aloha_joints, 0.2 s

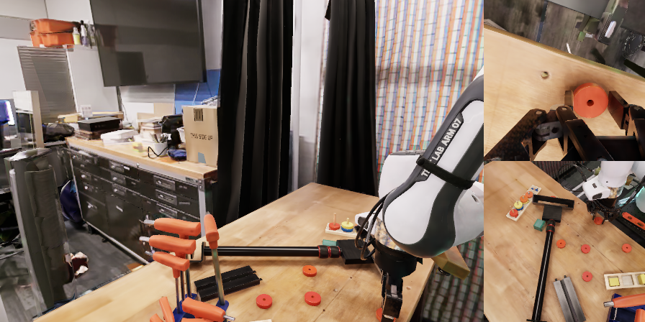R joints -17 -11 -1 -174 3 163 -42, 288 -94 15, 0 0 -100, -35 94 0, 35. Camera 153 463 475, 68 -69 -25, -72 -70 -2
[-0.291, -0.186, -0.022, -3.030, 0.059, 2.852, -0.726, 0.45]

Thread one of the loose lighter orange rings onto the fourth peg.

[-0.298, -0.242, -0.019, -3.035, 0.049, 2.801, -0.720, 0.00]
